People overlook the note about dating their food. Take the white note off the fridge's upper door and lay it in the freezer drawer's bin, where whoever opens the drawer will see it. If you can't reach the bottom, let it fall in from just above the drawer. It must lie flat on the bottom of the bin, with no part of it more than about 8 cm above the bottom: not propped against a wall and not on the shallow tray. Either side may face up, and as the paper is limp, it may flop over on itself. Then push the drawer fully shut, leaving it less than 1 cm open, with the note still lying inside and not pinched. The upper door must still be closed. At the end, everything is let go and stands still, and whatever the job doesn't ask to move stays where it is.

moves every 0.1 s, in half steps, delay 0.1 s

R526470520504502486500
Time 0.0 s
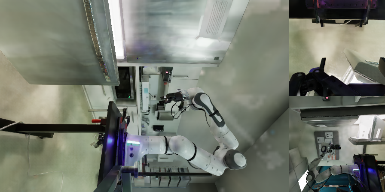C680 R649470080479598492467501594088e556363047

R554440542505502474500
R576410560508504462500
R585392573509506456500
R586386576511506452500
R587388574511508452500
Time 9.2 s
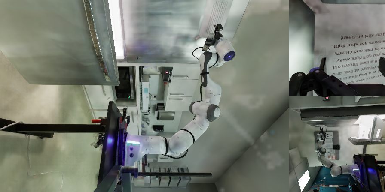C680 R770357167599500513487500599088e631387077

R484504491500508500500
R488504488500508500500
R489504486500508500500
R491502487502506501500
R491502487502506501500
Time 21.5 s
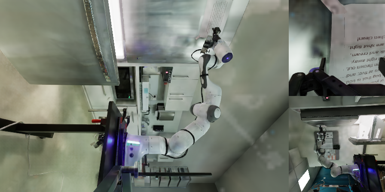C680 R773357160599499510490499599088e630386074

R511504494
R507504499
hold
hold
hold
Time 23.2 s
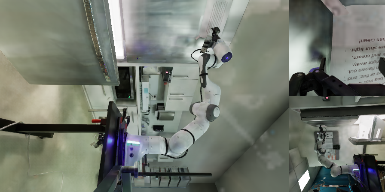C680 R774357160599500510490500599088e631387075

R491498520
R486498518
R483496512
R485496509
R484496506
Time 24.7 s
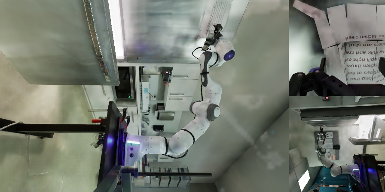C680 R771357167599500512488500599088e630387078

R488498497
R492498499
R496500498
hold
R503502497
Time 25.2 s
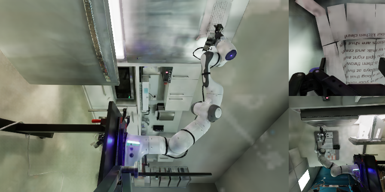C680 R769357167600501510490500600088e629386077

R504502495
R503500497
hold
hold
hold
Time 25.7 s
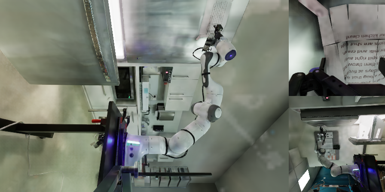C680 R770357166600501509491500600088e629386077

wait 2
R505500502
R512500503
R514500502
R521500503
R526500501
R528500502
R526500505
R521498507
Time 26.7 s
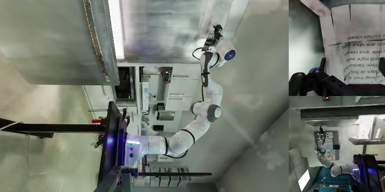C680 R771357165600501509491499600088e629386077

R517498510
R513498510
R512498512
R512498512
R511496509
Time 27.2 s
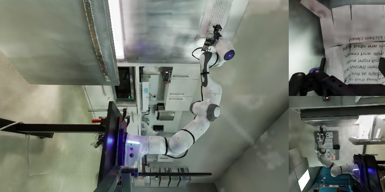C680 R772358165600501510490499600088e630388078

R510492502
R508490497
R504490495
R500492496
R497494497
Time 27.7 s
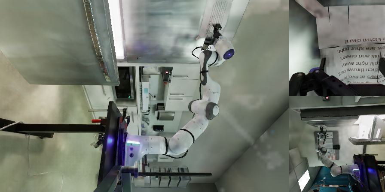C680 R774358166599501510490500599088e632390080

R496498498
hold
hold
hold
hold
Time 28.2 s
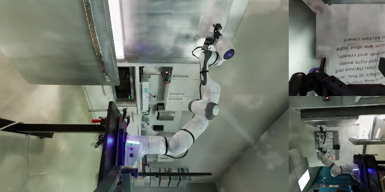C680 R774357166599500510490500599088e632390080

hold
hold
hold
hold
hold
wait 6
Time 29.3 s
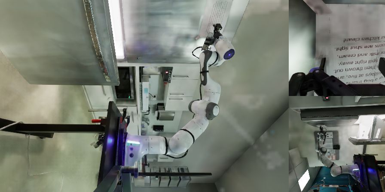C680 R773357166599500510490500599088e632390080

hold
hold
hold
hold
hold
hold
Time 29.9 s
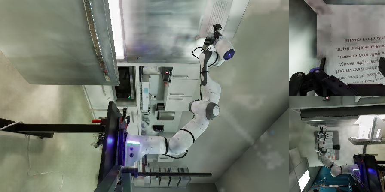C680 R773357166599500510490500599088e632389079

R494500493
R487500485
R485500474
R484498467
R488498473
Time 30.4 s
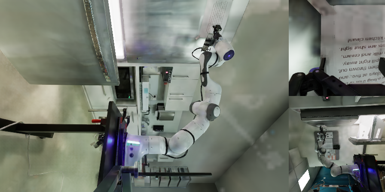C680 R772357164600500509491499600088e630387077

R494500480
R499502487
R501504494
R504502500
R509500504
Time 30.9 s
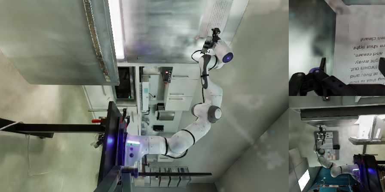C680 R772357159600500508492500600088e628384074

R513498506
R518496508
R516496509
R514494513
R513494515501494498500
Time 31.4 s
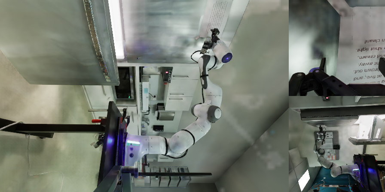C680 R773358157600501507493500600088e629384074

R512494517501494498500
R512494517500494500500
R512494517500494500500
R512494512
R509490509
R505488502
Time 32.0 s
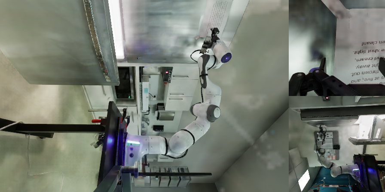C680 R774358159600501510490500600088e630386074

R505490498
R505494494
R503496493
R504496491
R504498491
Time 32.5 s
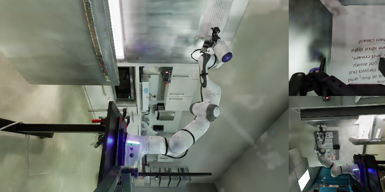C680 R774357160599501510490500599088e631387075

R504498491
R504498491
R504498491
R504498491
R504498491
R503498497
R501498503
R501498503
R502498505
R501500507
R503502508
R503502508
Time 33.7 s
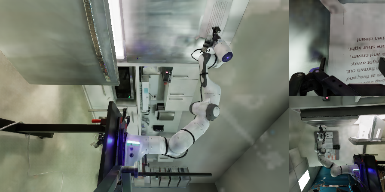C680 R774357161599500511489500599088e631388076

R502504505
R501504503
R502506501
R501506498
R501506498
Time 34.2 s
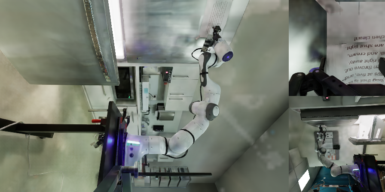C680 R774356162599500511489500599088e632389077

R501506498
R501506498
R501506498
R501506498
R501506498
R501504498
R501504498
hold
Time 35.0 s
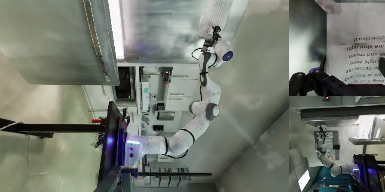C680 R775357162599500510490500599088e632389078

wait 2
R496502500
R489502504
R489502504
R483502508
R480500511
R478496510
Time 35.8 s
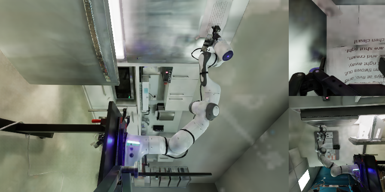C680 R775358163600501510490500600088e632389078

R479492508
R480490506
R480490504
R480490504
R481490503
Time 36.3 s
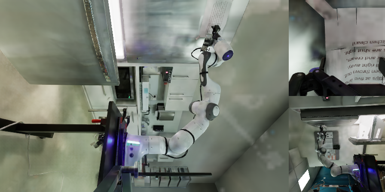C680 R774358164599501510490500599088e631389078

R485490500
R490492498
R495496496
R500500496
R502502495
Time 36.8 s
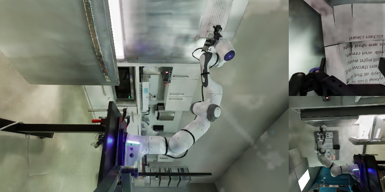C680 R772357164600501510490500600088e630387077

R503502497
hold
hold
R500498504
R500498504
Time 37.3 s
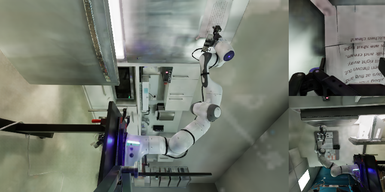C680 R772357163600501509491500600088e630386077

R500498504
R500498504
R500498504
R496498505501490498500
R490498507501480498500
R488500501500474500500
R487502494500472500500
R484502493499470502500
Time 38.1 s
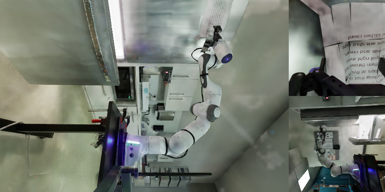C680 R771357165598499519481500598088e630386075

R480504495501470503500
R478504499500470504500
R478504501500470504500
R478502501498470504500
R480500500498470504500
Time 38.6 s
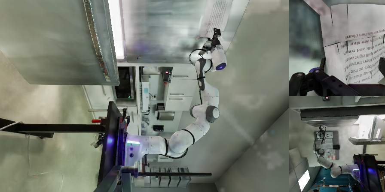C680 R768357164593499538462500593088e631385068

R483500499499470502500
R486500498499470502500
R492502499500480500500
R500502500498488499500
R502500501500494500500
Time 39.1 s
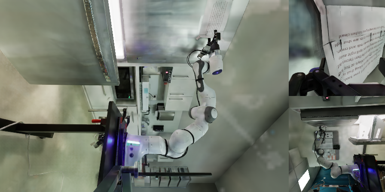C680 R765357164585500552448500585088e632385063

R501496503
R502496501
R505496498
R506498496
R506498496
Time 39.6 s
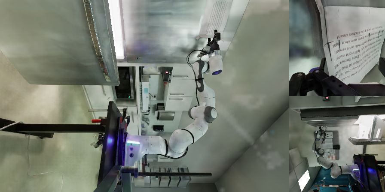C680 R765357164584500554446499584088e632386063

R503498497
R502498501
hold
R499496502
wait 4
R504498506
R505498513
R505500513
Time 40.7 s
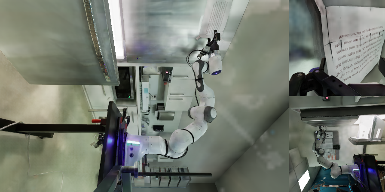C680 R765357164584500554446499584088e633386062

R509502515
R512502517
R512502512
R511502509
R511502505
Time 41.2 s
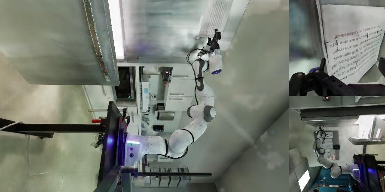C680 R765357166583499555445500583088e634388064

R510502502
R508502501
R505502502
R504500502
hold
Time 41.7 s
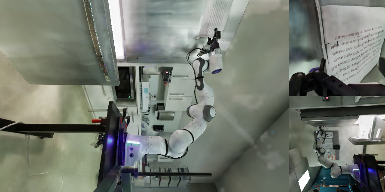C680 R766357167584500554446499584088e635388064

hold
hold
hold
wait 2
R504500491498500499460
R509500480498500499460
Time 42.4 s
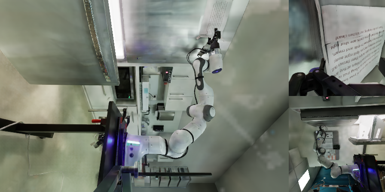C680 R767357167584500554446499584086e635389065

R510502472500500500460
R513502466500500500460
R512502464500498500460
R508502467500498500460
R504502471500496500460
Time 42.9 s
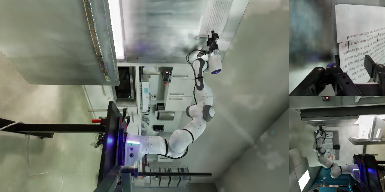C680 R770357162585500553447500585041e635389063

R502504477500496500463
R497506481500494500473
R496506485500494500483
R491508491501494498492
R490508493
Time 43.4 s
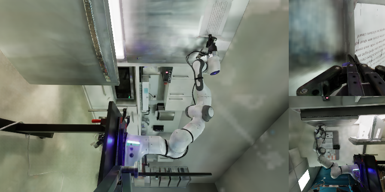C680 R772356158585500553447499585003e636390061

R491508491
R490508489
R484508477
R478508466
R471508452497500501497
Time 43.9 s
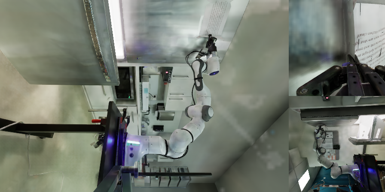C680 R771356158584499554446499584003e636390061

R467508441
R463506431497514503497
R469506433497516503497
R462506428497524501497
R451502428497530501497
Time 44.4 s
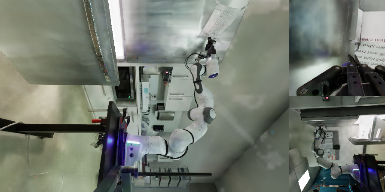C680 R769357152585499552448499585003e631384058

R440502425497536501497
R431500420498544504497
R425502422498544504497
R426512425498542504497
R444522433497532503497
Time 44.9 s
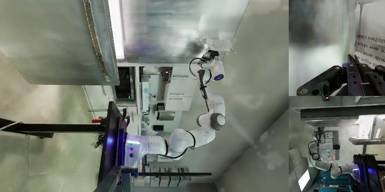C680 R761353146593498535465499593003e617373059

R453526435497528503497
R461526436498526504497
R465524441500524504497
R466520445500522504497
R468518450501520503497
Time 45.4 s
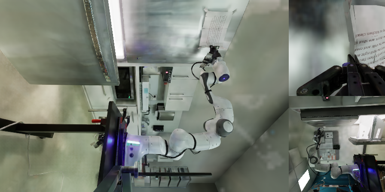C680 R754354141598499522478500598003e604366062

R469516451501518503497
R470514454501518503497
R470514454502518501497
R475514458502514501497
R479514464502510501497
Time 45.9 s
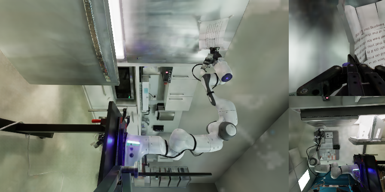C680 R751354138599500514486500599003e598364063

R484512467502508501497
R488512468502506501497
R492512470
R492510474
R492504483
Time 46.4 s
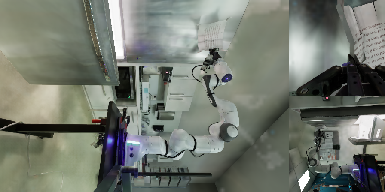C680 R749355135599500511489500599003e595364063

R494502493
R496500500
R498500504
R502500505
R505500504
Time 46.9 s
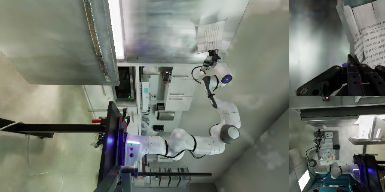C680 R748356133600500509491500600003e592363064

R505500504
R505500504
R505498504
R505498504
R505498504
R505498504
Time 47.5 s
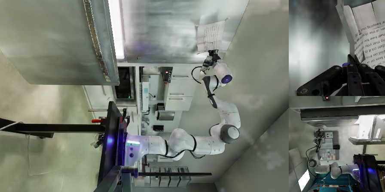C680 R748356133600500510490500600003e592363064

R492526503500500511497
R481554503498500519497
R470580499498502530497
R470568498496504524497
R461572494494506524497
R454576490493506525497
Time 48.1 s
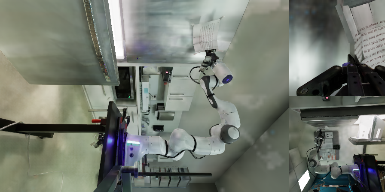C680 R746365135599512511489497599003e591363064

R448590490492506532497
R455570488494504524497
R453574488493504525497
R451580487492506527497
R448594488492506532497
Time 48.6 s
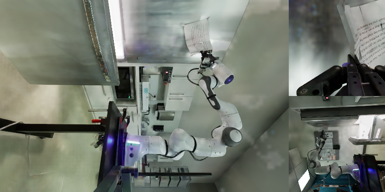C680 R741378135596527510491497600003e586362065

R455574488493506525497
R456578487490506526497
R456586485491508529497
R453598483490508533498
R460580486490506526498
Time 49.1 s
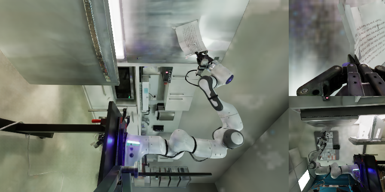C680 R736392135590542509492496600003e583362065

R460582486491506529498
R461588485491506531498
R458600486491506535498
R465582491491504529498
R468586494497502527498
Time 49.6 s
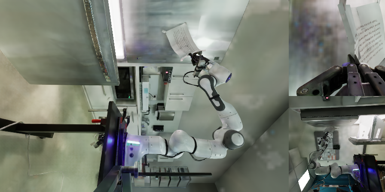C680 R731406134583556505495497600003e583362065

R471594496500502529498
R470610493501500531498
R476590496499500526498
R477592498502500525498
R478596501503500528498
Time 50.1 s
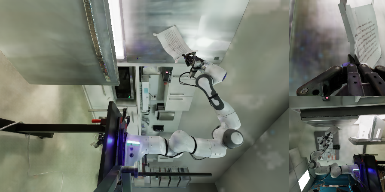C680 R729420133574566506497494600003e585362065

R477606503504500530498
R479586502502498525498
R481590503503498523498
R483594503504498526498
R482606505505498528498
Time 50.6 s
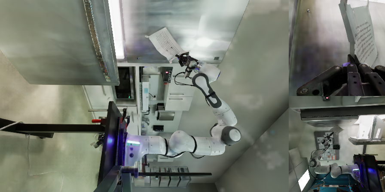C680 R728434133566575508500490599003e590363064

R484586506505496524498
R485588509505496524498
R483594508506496525498
R482604510507498527498
R482584510505496522498
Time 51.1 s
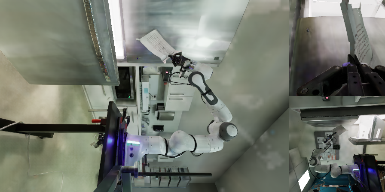C680 R727449132555583511502485599003e597365064

R484588510505496522498
R484592510506496525498
R484602510507496527498
R487580509505496522498
R491584511505496522498
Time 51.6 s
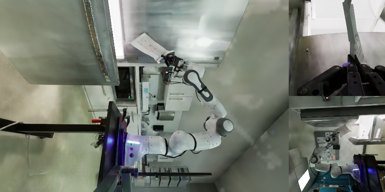C680 R726465132544588515505481598003e606367063

R491588511507496523498
R491598511507498527498
R492578512507496523498
R492582512507496523498
R492586512508496526498
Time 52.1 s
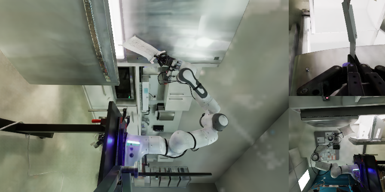C680 R726479132534592518508478597003e615372063

R490598513509496528498
R488580512507496523498
R487584514506496525498
R486586516507496527498
R484596517508496530498
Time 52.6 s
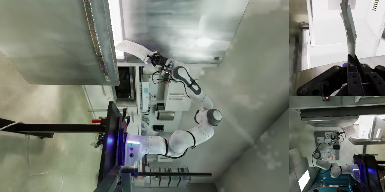C680 R727494132524594522512474596003e624378061

R484576517508496526498
R484580517507496527498
R482586516509494528498
R479594517509494533498
R481574518508494526498
